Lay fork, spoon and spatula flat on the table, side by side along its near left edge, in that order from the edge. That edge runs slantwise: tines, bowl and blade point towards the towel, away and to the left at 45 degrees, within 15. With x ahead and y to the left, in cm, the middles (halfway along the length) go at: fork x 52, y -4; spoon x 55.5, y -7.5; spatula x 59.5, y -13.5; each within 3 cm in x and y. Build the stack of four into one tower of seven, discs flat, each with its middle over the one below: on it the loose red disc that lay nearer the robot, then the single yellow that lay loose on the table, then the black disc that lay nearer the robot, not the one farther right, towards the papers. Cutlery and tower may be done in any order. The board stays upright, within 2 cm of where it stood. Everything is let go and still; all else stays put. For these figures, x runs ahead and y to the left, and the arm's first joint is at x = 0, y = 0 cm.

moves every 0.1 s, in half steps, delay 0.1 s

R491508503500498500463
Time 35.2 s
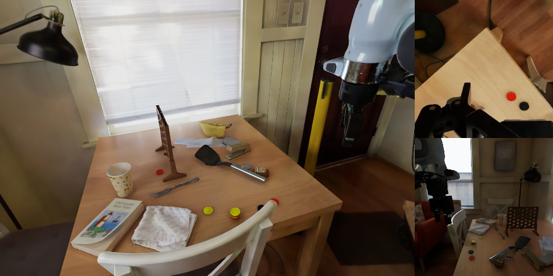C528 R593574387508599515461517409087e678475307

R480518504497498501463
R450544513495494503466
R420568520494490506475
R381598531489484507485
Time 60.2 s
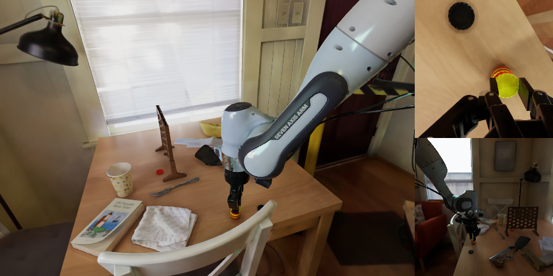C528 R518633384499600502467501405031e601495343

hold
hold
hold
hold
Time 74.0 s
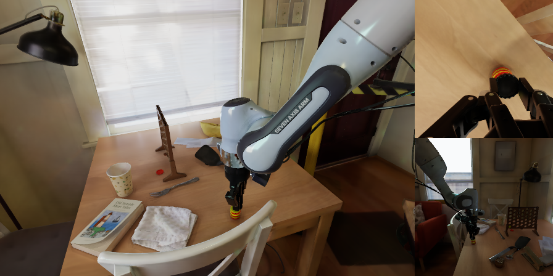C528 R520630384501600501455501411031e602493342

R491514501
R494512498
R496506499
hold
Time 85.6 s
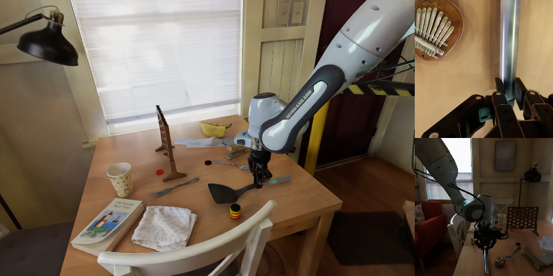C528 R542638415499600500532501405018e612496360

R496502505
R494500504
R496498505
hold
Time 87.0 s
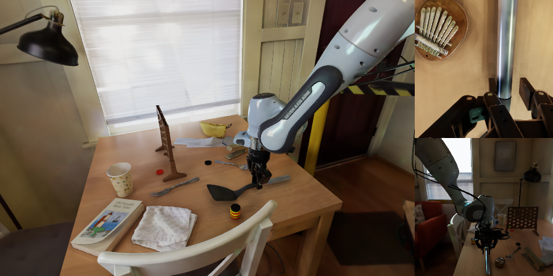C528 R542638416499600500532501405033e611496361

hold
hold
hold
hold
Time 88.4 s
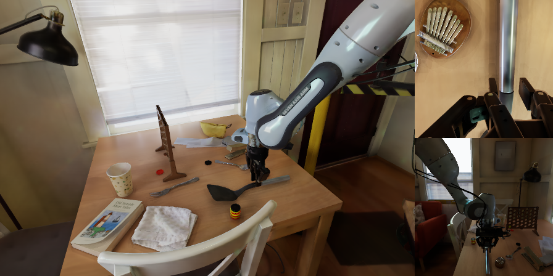C528 R540633419500600500528500404033e612496360

R467456596499552502500
R454476622497566501500
R443496637497576501500
R433512642497582501500
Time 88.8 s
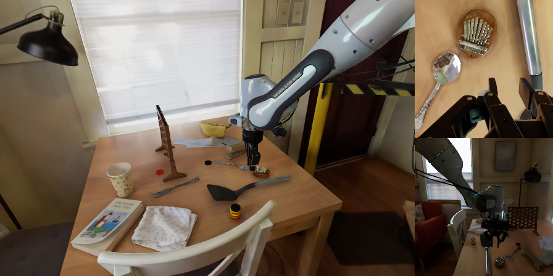C528 R537625432500600501503501400033e611498362

R435520624499574502500
R438522608499564502500
R450518578499546502500
R460514559497534503500
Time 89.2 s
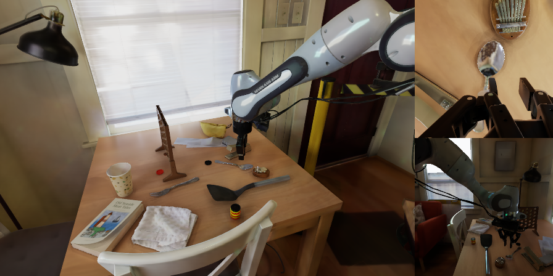C528 R531626449501600502467502406033e605510369

R472508535497520503500
R481504521497512503500
R488502511499506502500
R494502506
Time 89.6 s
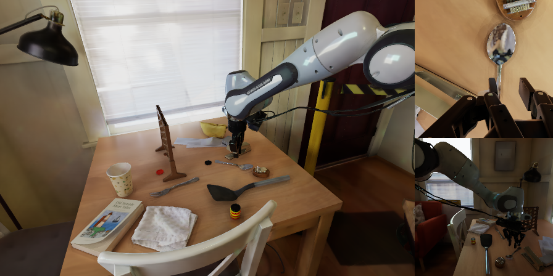C528 R527627454501600502457502410033e602517371

R497502503
R497502503
hold
hold
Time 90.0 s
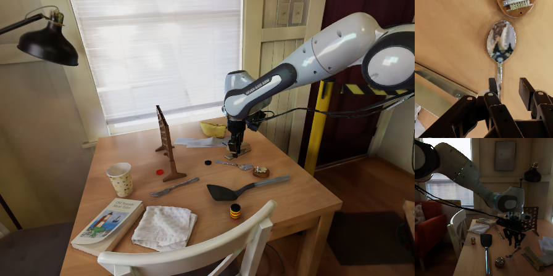C528 R527627455500600502456502410033e602518371

hold
hold
hold
hold
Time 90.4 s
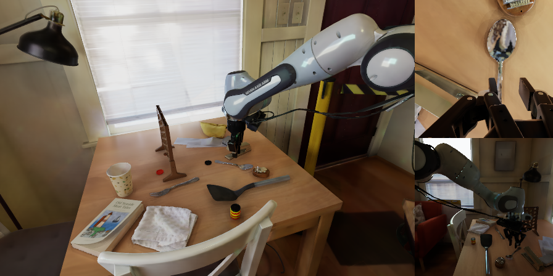C528 R527627455500600501456501410033e602518372

R502510501
R503520503
R503542503
R501560504
R498564506
R495562509
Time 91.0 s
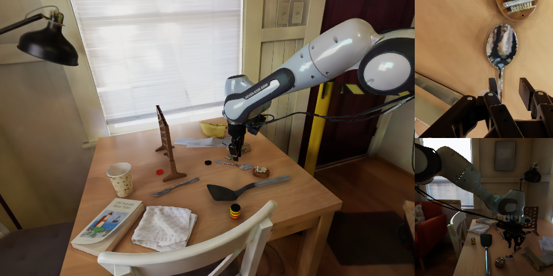C528 R528633454502600500456501410033e601521372

R494548511
R492532512
R492516512503500505500
R492504512503500505500
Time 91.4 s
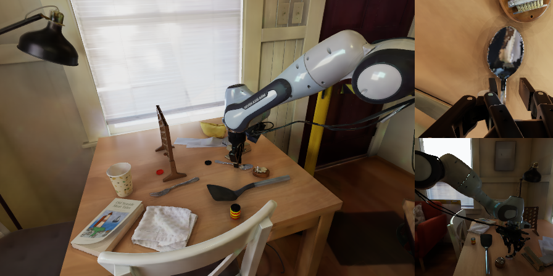C528 R528640454502600500456501410033e600525373

R493500510503500505500
R494500511
R495502509
R498502508
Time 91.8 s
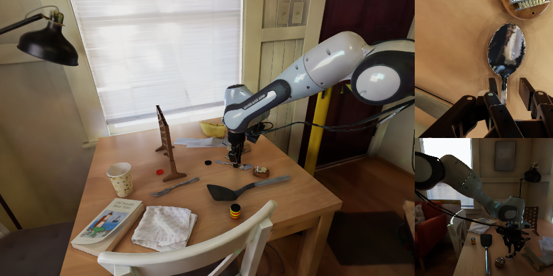C528 R527640454502600500456501410033e599525374

R496502507
R497502503
hold
hold
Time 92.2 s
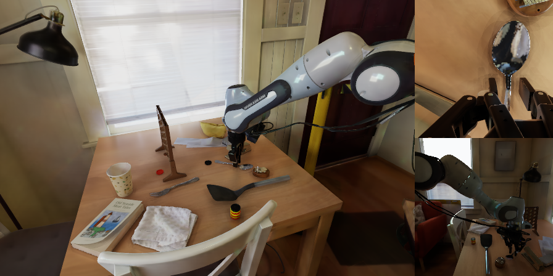C528 R527640456501600501455501411033e600526374

hold
hold
hold
hold
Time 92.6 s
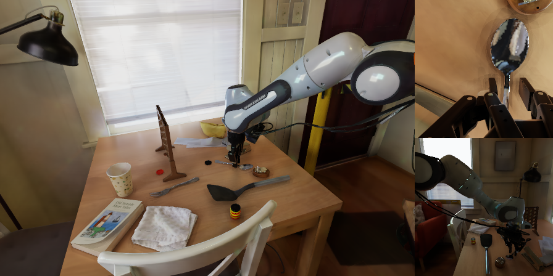C528 R527640455500600501456501410033e600526374

hold
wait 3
R503500499500500500467
R503500499500500500467
R503500499500500500471
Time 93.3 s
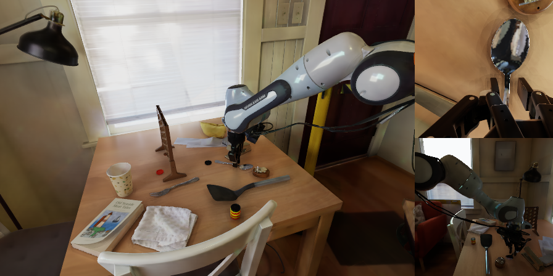C528 R527640455500600501456501410024e600526374

R503498499500500500480
R501498498500500500490
R501498498500500500490
R501498498500500500490
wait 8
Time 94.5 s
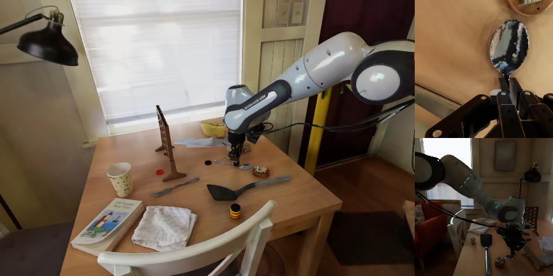C528 R527641455500600501456501410009e600525374

R502488501
R502478501
R503450499500504500490
R504426495500508500490
R508420482498526499490
R513422466497544497490
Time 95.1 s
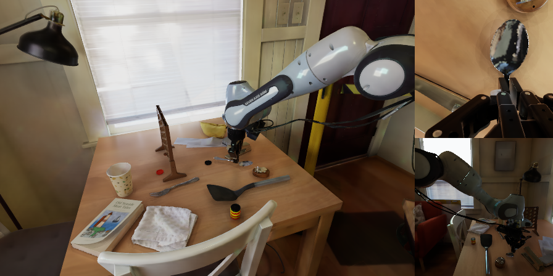C528 R526635456498600502455501411009e601522373

R518446445497566497490
R522468431497582495490
R528486414497596495490
R528494406499602496490
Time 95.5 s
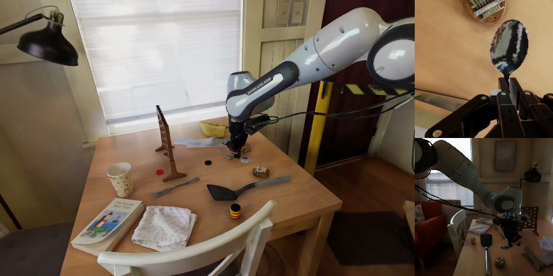C528 R528627448499600500426500432009e602512367

R531496397501606498490
R533492391501608498490
R537490386501608498490
R537486386503608499490
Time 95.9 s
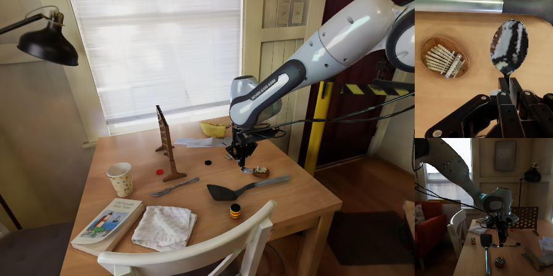C528 R531628435500600500404500471009e601505359

R535484385503608499490
R534484387502610501490
R531484392502610501490
R528484400502608501490
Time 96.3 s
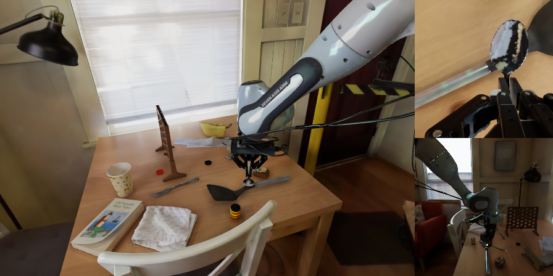C528 R535628418502600500403502523009e602496348

R524484413502608501490
R518484424502608501490
R513488439503604503490
R509492452503600503490
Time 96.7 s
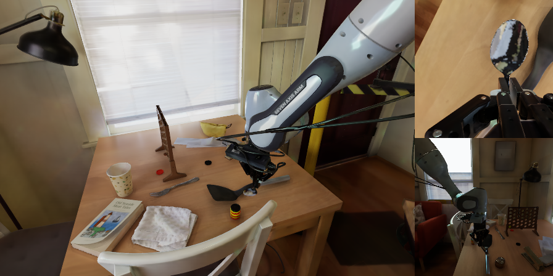C528 R540628403502600499427502569009e605491339

R503512465503582503490
R499528477502568501490
R494540492502546501490
R488548505504530501490
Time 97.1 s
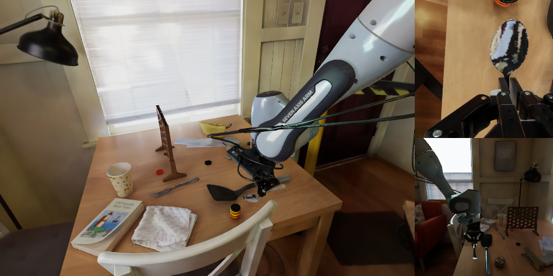C528 R542631395502600498459503591009e605489335

R482548515504518501490
R478546516504512501490
R476536515504508501490
R473526519504506501490
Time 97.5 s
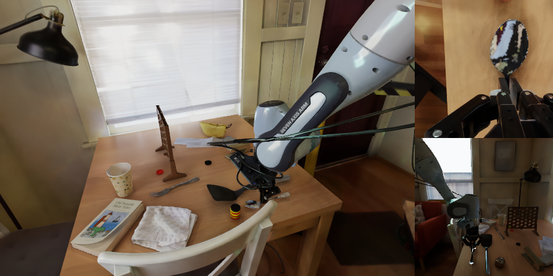C528 R544638394502600498467502594009e602492335

R473514519
R470506520
R470502520
R469500519
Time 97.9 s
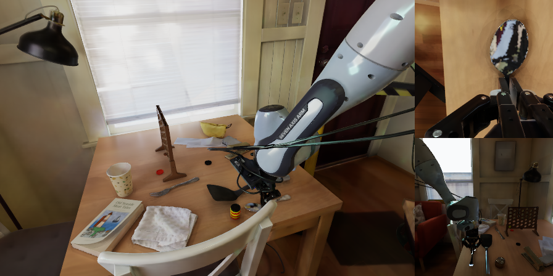C528 R545640394502600499467502594009e600493335

R469500519
R469500517
R472502516
R479504512
R489506507
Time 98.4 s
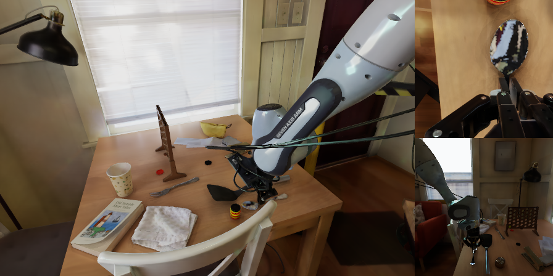C528 R542639396501600500468500595009e600494335

R497504503
hold
R503498497
R504496495
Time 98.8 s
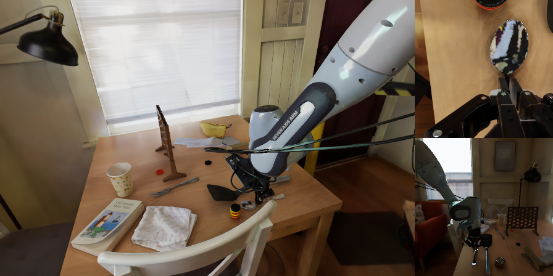C528 R540640397501600501469500595009e598495335

R504496495
R504496495
R504496495
R503496497
R503496497
R503496497
R503496497500500500515
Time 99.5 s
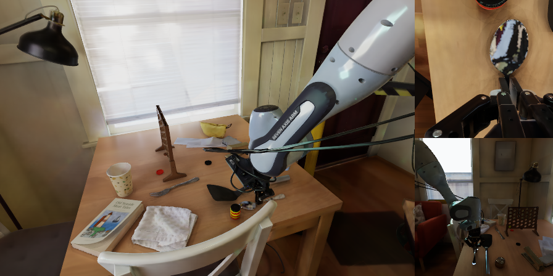C528 R541640396501600500469500595009e598495335

R503496497500500500515
R503496499500500500514
R501496498500500500506
R501496498
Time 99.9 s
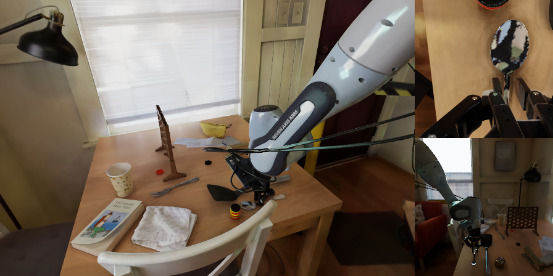C528 R541640396501600500469501595024e598495335

hold
hold
hold
hold
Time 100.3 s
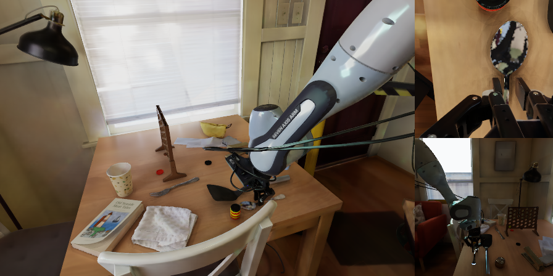C528 R540640396501600499469501595024e599495335

R504500499
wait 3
R500490500
R499480502
R500454500
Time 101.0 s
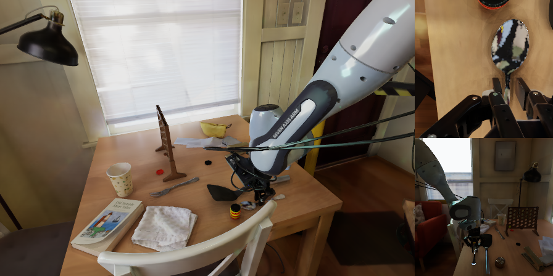C528 R541640396501600499469501595024e599494335

R502430501
R497412501
R492404499
R471422505503496503500
